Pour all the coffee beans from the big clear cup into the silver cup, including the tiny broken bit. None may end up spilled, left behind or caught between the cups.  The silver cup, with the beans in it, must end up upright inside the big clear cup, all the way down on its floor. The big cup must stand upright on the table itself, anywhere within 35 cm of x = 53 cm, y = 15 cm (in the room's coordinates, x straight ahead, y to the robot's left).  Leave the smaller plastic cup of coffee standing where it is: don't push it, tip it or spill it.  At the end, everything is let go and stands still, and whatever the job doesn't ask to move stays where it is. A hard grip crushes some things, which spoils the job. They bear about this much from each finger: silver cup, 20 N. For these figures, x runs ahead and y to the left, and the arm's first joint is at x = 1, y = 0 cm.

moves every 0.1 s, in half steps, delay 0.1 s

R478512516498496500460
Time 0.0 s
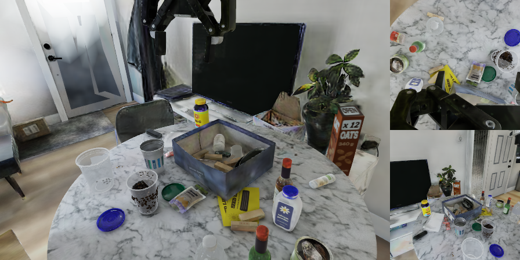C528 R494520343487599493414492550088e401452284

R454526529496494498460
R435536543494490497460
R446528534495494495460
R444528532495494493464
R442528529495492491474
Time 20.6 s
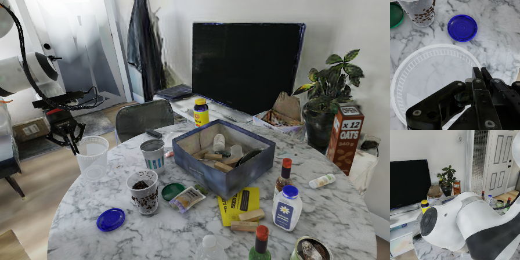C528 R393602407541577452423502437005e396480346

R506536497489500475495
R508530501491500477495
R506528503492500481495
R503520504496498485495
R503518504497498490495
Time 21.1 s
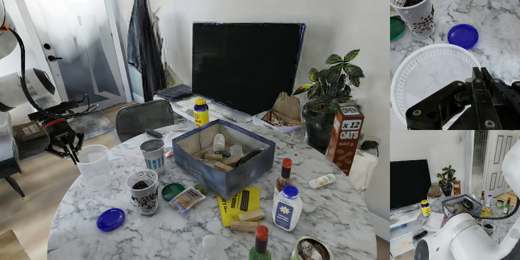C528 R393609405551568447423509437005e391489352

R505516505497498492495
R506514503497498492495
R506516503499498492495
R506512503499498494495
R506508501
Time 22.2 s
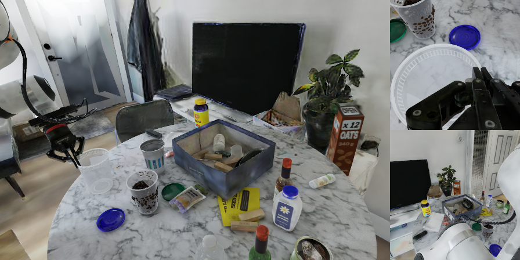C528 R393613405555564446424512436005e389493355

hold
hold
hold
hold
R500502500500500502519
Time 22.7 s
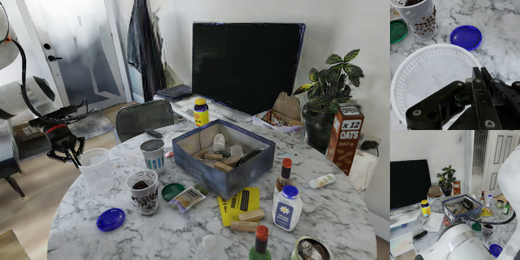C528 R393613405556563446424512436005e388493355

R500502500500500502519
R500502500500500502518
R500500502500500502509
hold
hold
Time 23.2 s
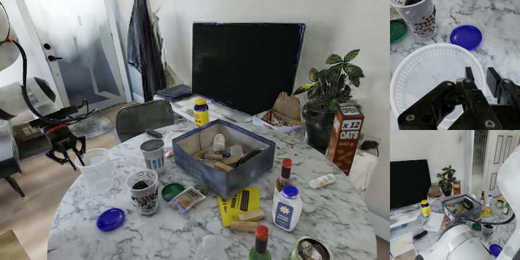C528 R394613405556563446424512436024e388494355

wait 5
R500476498502500500500
R500454500504502500500
R505438505518508500500
R511426505532516502500
R525430509542522503500
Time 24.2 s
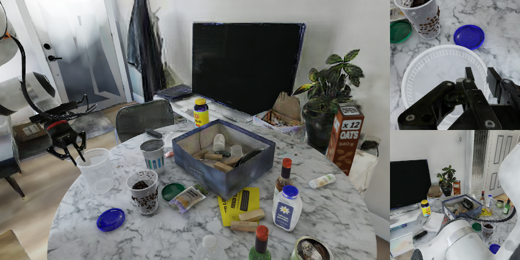C528 R394609408555566448423515437024e389491354

R537436508548524504500
R555450513548526504500
R564462518546526503500
R553476508536522502500
R555486515532520502500
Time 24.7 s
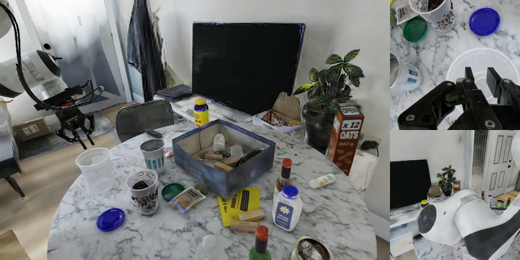C528 R403599416547580462416528453024e395479345

R556494521532518500500
R559496529532518500500
R566500534532518500500
R572502537532518500500
R576506539532518498500
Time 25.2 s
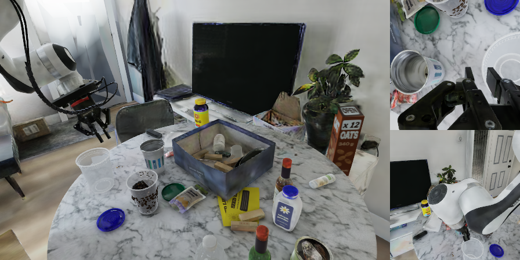C528 R415598424542587473411533469024e400475341

R553504524525512497500
R550510524525512497500
R545516526526512499500
R547520526526514499500
R544522519524512499500
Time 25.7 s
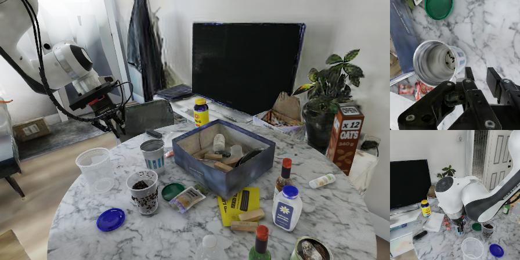C528 R427600432540590485409537481024e403475341

R535528514522512499500
R523532509520512500500
R514532504516510500500
R510530501514508500500
R508526501512508499500
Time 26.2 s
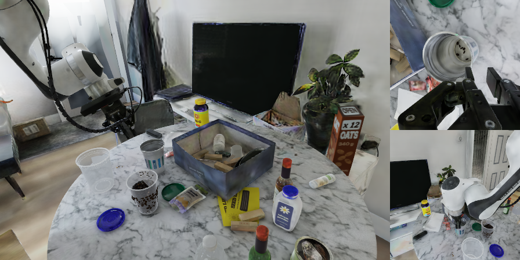C528 R434603436539592494408538492024e406476341

R506524499512508499500
R508524499512508499500
R508524499512508499500
R506520497510506499500
R503516494506504499500
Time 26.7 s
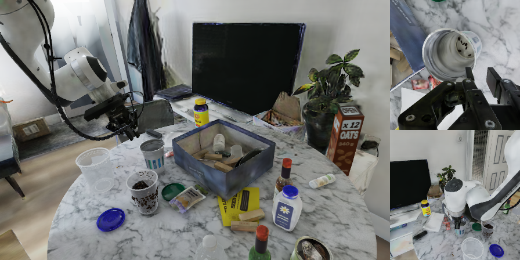C528 R436606437539592498408539497024e407477342

R499510494
R497508494
R497508494
R497508494
R497506494
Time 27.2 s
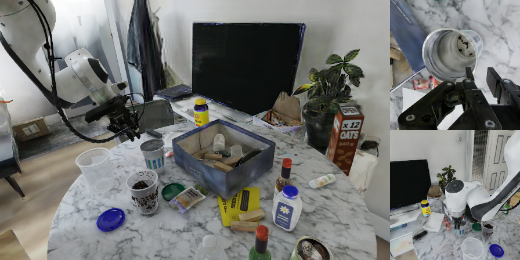C528 R436607438539592499408539499024e407477342

R497504494
R498502496
hold
hold
hold
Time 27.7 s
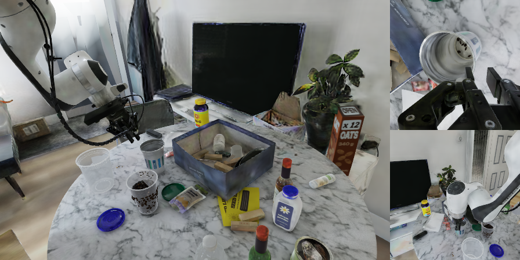C528 R436608437539592500408539499024e407477342

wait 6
R510518499
R518536498
R520544498
R520552500
R516552504
R513548506
R513540510
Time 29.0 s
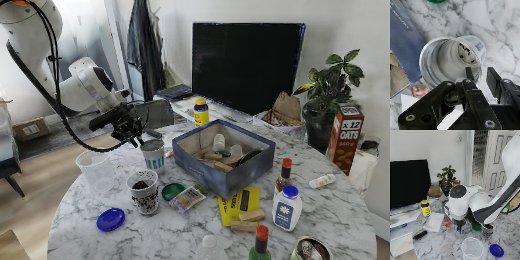C528 R439614435540592500408540499024e408479344

R513534512
R512532514
R512530516
R510528517
R508522517
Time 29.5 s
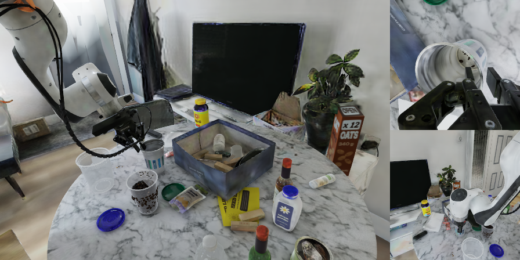C528 R441618434539592500408539499024e409481345

R506518517
R506516517502502500484
R506514517502502500484
R506514517502500500487
R505514513
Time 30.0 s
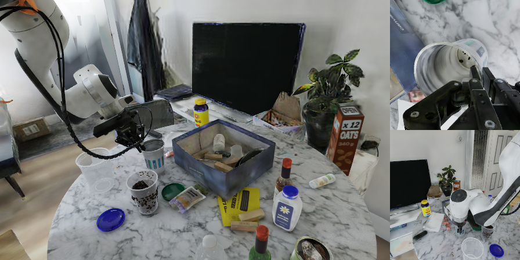C528 R441619435539592500408539499010e409482346

R503510508
R502506504
hold
hold
hold
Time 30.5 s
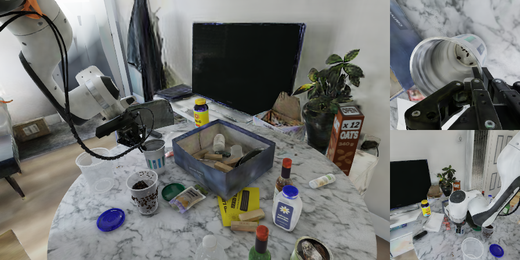C528 R442621437540592500408540499008e409484348

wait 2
R504498498500500486500
R508496497500500468500
R506496497498502470500
R503496494497502477500
R504492497495504487500
R512488497497502492500
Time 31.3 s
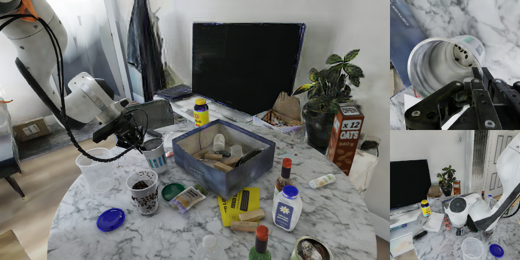C528 R441622437549587502413549499008e406485349

R514486498497502492500
R512486497497502494500
R506488499497502494500
R500490500
R498494500
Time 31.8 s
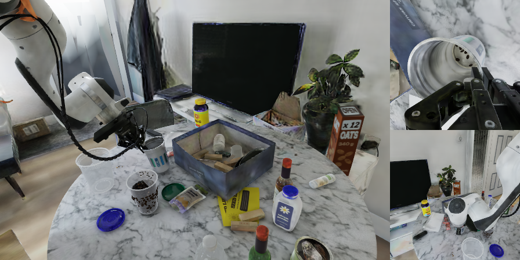C528 R443621437552586500414552499008e405485349

hold
hold
hold
hold
hold
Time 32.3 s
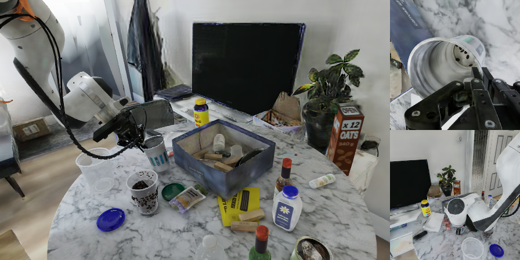C528 R443620437553585500415553499008e404485349

hold
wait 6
R498492498
R498484498
R496462498
R495440495
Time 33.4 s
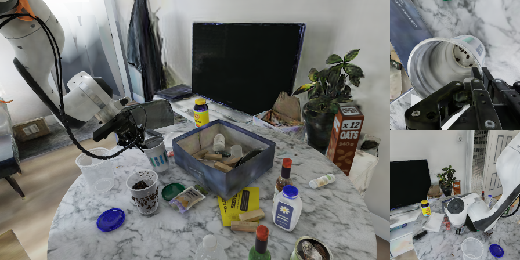C528 R443620437552585500415552500008e404484349

R485408490500498502500
R476386483498498504500
R457374471497498508500
R442370459497496510500
R422380446497496512500
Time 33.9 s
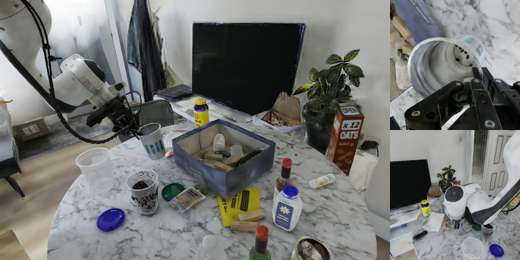C528 R440604438551586500414551502008e402477343

R409392439497496512500
R405418434497496512500
R409438437497496510500
R419454440497496508500
R420466444497496506500
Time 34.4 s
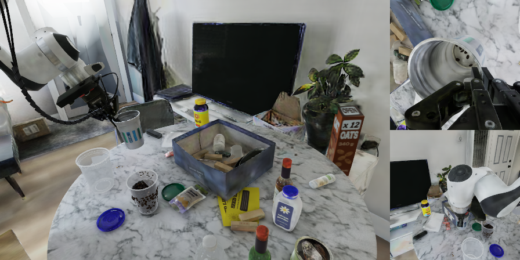C528 R423587432544590500410544501008e399466330

R418472446497498506500
R420476448499498506500
R419480450499500506500
R425484453501500506500
R435486456
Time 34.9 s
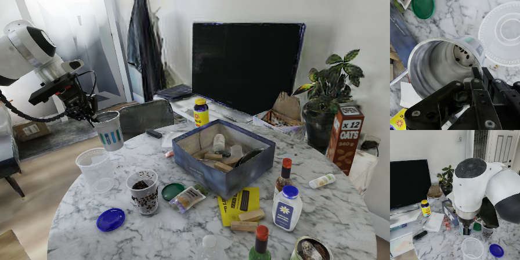C528 R407584425540592500408540499008e395462323

R452488464
R462490467500502502500
R469490472
R475492475
R478492479
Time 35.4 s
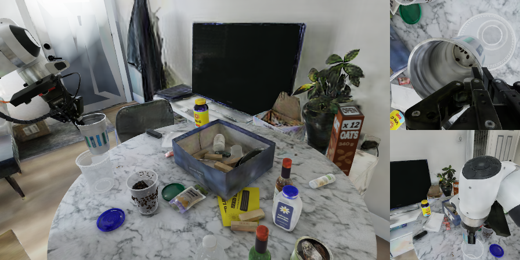C528 R397583420537593500407537499008e394460320

R480492480
R484492482
R484492482
R484492482
R484492482
